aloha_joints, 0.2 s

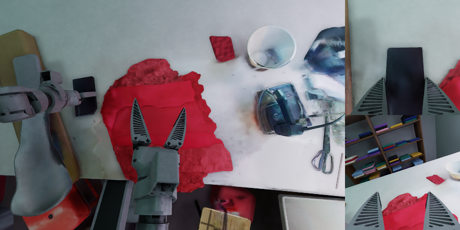R joints -93 -5 18 -167 77 -68 -56, 464 -221 312, 91 2 -41, -10 -95 -28, 119. L joints -26 33 134 -96 -157 1 46, 561 167 21, 30 6 -95, 21 -98 0, 96. Camera 394 -261 711, 13 2 -99, 3 -100 -1
[-0.458, 0.576, 2.339, -1.668, -2.738, 0.025, 0.799, 0.80, -1.631, -0.090, 0.309, -2.909, 1.344, -1.192, -0.971, 0.99]

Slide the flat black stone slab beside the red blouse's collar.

[-0.480, 0.587, 2.336, -1.689, -2.745, 0.029, 0.812, 0.46, -1.631, -0.090, 0.309, -2.909, 1.344, -1.192, -0.971, 0.99]
